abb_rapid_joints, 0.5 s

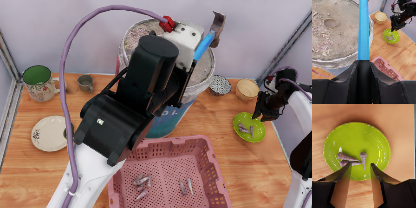R joints -14 133 121 -58 1 3, 484 -433 77, 31 -10 -94, -31 -95 -1, 33. L joints -36 96 133 -53 4 -4, 340 40 476, 73 -62 -29, -63 -77 9, 21. Camera 6 193 867, 56 -19 -81, -10 -98 16
T_ROB_R: MoveAbsJ [-14.5,133.4,121.3,-58.2,0.7,3.2], vmax, fine, tool0;
T_ROB_R: g_MoveTo 33.5;
T_ROB_L: MoveAbsJ [-35.9,95.9,133.0,-53.2,4.3,-3.7], vmax, fine, tool0;
T_ROB_L: g_MoveTo 20.7;

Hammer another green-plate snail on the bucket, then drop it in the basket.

T_ROB_R: MoveAbsJ [-15.3,136.9,121.5,-60.1,-1.8,0.6], vmax, fine, tool0;
T_ROB_R: g_MoveTo 33.9;
T_ROB_L: g_MoveTo 0.0;
